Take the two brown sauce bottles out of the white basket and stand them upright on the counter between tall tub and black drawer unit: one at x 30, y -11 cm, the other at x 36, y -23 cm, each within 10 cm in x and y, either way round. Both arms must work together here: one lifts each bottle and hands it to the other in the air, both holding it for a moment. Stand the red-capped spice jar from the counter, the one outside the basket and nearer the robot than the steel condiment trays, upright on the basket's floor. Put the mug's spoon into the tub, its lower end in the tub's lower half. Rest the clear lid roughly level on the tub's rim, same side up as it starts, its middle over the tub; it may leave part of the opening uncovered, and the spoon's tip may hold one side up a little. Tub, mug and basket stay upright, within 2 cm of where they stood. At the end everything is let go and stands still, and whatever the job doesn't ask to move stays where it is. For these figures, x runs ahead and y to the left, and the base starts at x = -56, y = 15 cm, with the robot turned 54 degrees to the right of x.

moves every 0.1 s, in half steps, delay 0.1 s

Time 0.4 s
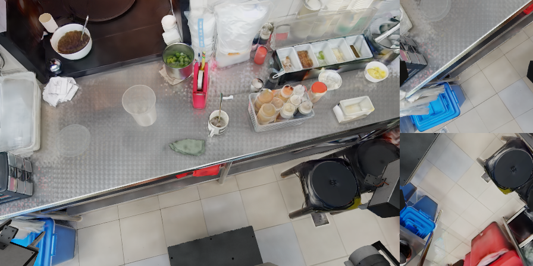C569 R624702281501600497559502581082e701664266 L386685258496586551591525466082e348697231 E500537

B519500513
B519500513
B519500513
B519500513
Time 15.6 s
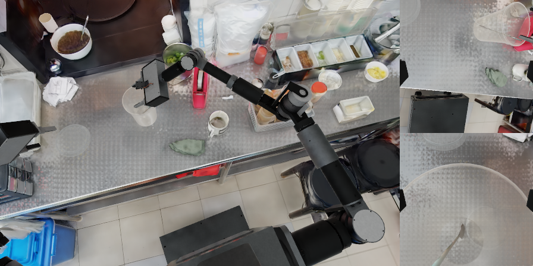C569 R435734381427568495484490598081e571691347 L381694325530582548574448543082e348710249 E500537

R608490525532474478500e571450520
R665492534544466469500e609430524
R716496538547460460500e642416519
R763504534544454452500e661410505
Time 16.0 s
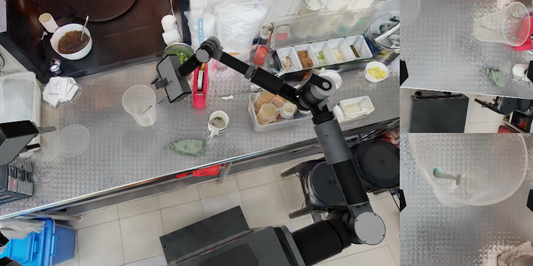C569 R463733386442581499459471586081e588680350 L381694325530582548574448543082e348710249 E500537

R792510520536454449500e674412486
R806516497524458447500e676422468
R798518473513460449500e669438452
R768520451503464456500e653456444
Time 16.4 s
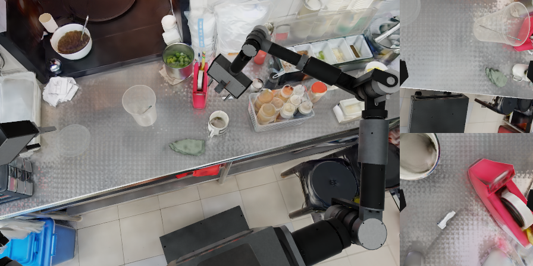C569 R526737386477597504421479557081e623663347 L381694325530582548574448543082e348710249 E500537

R723520440497470467500e630472444
R666516445494478476500e597484453
R594508465494488487500e555494472
R534504489497496497500e521498489
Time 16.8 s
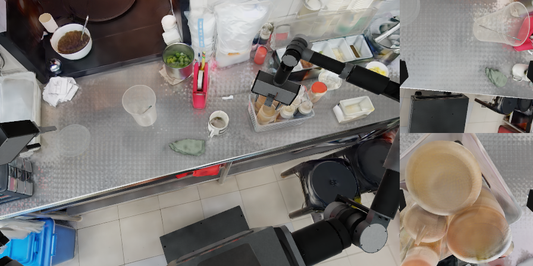C569 R569741375500600500408500540081e648657337 L381694325530582548574448543082e348710249 E500537

R504500500
hold
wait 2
L489530517492490497500e503510503
L461616558469464493500e513534511
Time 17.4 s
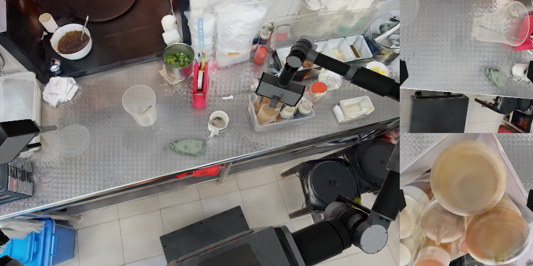C569 R572741374500600499408501538081e650657335 L381695326530583547573448544082e349712250 E500537

L426722584443436492500e525560518
L403796566432420500500e534578519
L392814520431420513500e537582516
L399774478440434523500e533570510
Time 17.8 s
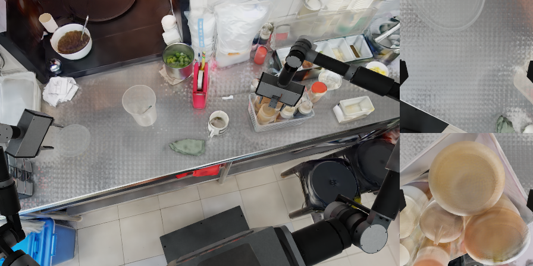C569 R572741374500600499408501538081e650657335 L362744340513597522536475590082e354723252 E500537

L435670467463460518500e522544504
L477564483486486508500e508518501
L497512497
hold
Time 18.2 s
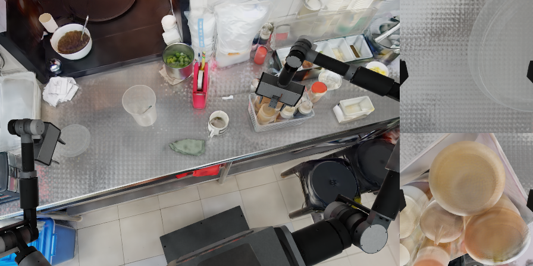C569 R572741374500600499408501538081e650657335 L350775335500600500513500599082e358732253 E500537

hold
hold
L502512501500500500460
L504522501500500500460
L504524501498502499481
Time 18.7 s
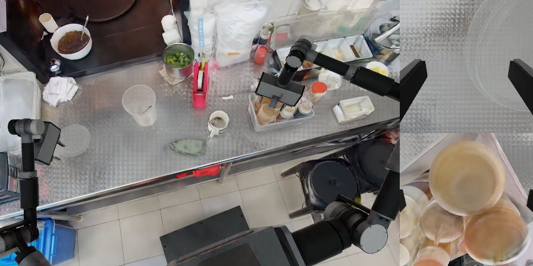C569 R572741374500600499408501538081e650657335 L351776336500600501513499599051e358732253 E500537

L504524501498502499491
L504520501
L504518501
L502514501
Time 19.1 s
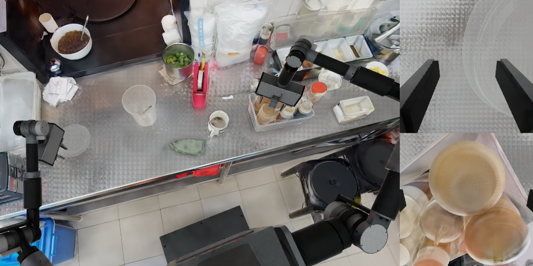C569 R572741374500600499408501538081e650657335 L352780337501600500514500599038e359734253 E500537

L501512498
L500512500
L500514500
L500512500
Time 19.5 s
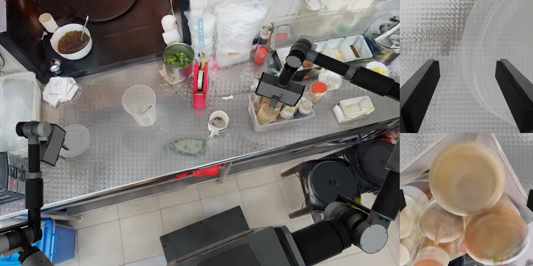C569 R572741374500600499408501538081e650657335 L352783337501600500514500599038e359735253 E500537

L501512498
L499510497
L498510499
L500508500
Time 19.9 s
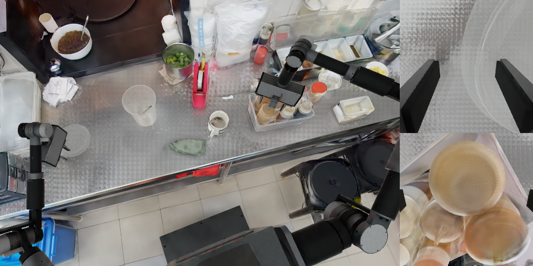C569 R572741374500600499408501538081e650657335 L352786337501600500514500599038e359736253 E500537

L500506500
L500504500
L500502500500500500463
L500502500500500500463
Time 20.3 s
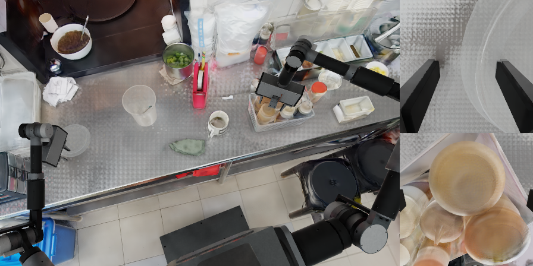C569 R572741374500600499408501538081e650657335 L352787337501600500514500599024e359737252 E500537

L500500500500500500490
L500500500500500500495
L501502498500500500495
L500500500500500500495
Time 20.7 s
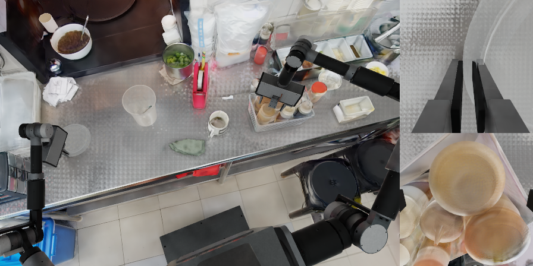C569 R572741374500600499408501538081e650657335 L352787337501600500514500599006e359737252 E500537

L500488500
L500476500
L500484500
L500496500
hold
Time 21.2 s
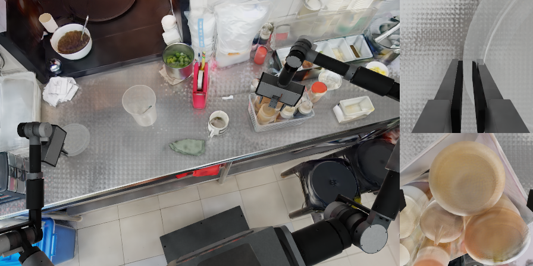C569 R572741374500600499408501538081e650657335 L352785336500600500514500599006e360735253 E500537

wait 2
L524470526503500499495e511486521
L588398579511504493495e545448570
L661318624518510487495e581404609
L704276623519514488495e607374619
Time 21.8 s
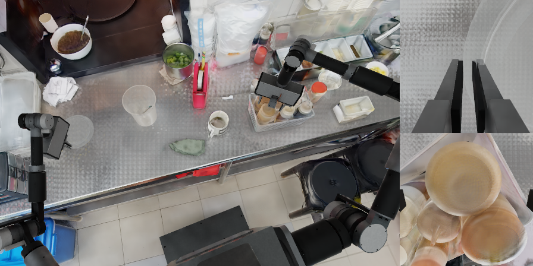C569 R571741374500600499407501538081e650657336 L364770346504600504515495599006e365728261 E500537

L697290591516516491495e609378597
L636360549510512495495e577414557
L554444516504504500495e531466520
L510490502
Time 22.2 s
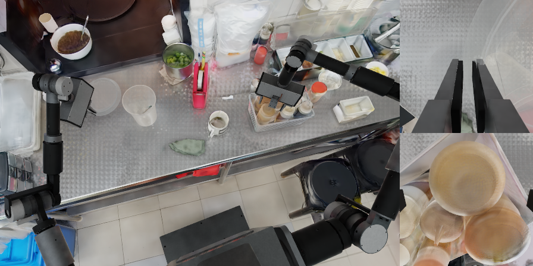C569 R572741374500600499408501538081e650657335 L399734363511598514524484596006e384708279 E500537

hold
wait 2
L520500503497498501495e518496509
L575502511490492503495e564488528
L634504513485486507495e612480543
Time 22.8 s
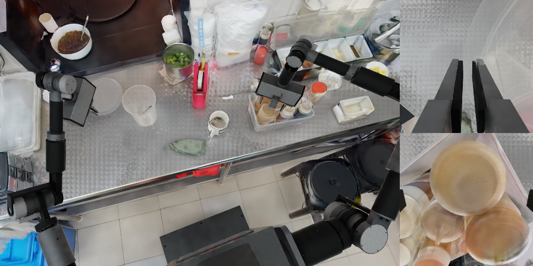C569 R572741374500600499408501538081e650657335 L402734363509599511521487597006e389707281 E500537

L660504506485484512495e636478542
L649506496487488512495e628482529
L603506494490492509495e590486517
L544502497e538492506
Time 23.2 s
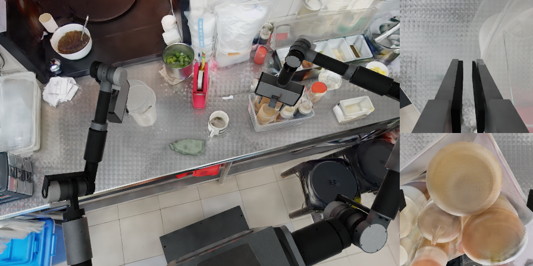C569 R571741374500600499408501538081e650657336 L432736364502600501510499599006e411703288 E500537

L507500498
hold
hold
hold
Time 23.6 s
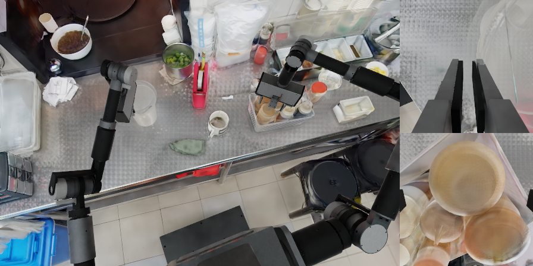C569 R572741374500600499408501538081e650657335 L435736364501600500510500600006e416703289 E500537

hold
L499510502
L499522502
L500524500
L500522500
L500518500
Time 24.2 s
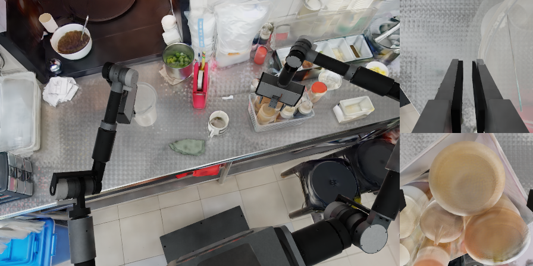C569 R572741374500600499408501538081e650657335 L435739364500600500510500600006e415705289 E500537

L500510500500502500525
L500502500500502500525
L500500500500500500507
hold
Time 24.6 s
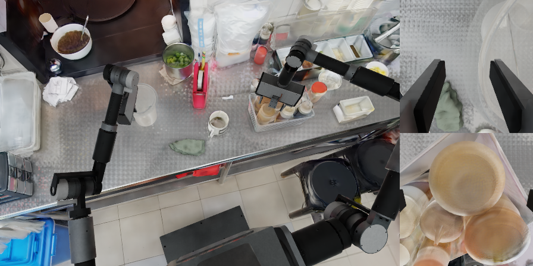C569 R572741374500600499408501538081e650657335 L435741364500600500510500599030e415706288 E500537

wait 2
L500488500
L500476500
L500472500
L499480502
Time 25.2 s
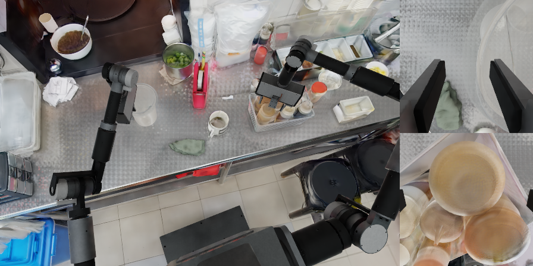C569 R572741374500600499408501538081e650657335 L435738364500600500510500600030e415704289 E500537

L499480502500500500540
L500474500500500500540e494474500
L500476500500500500525e492478499
L500488500502500501512
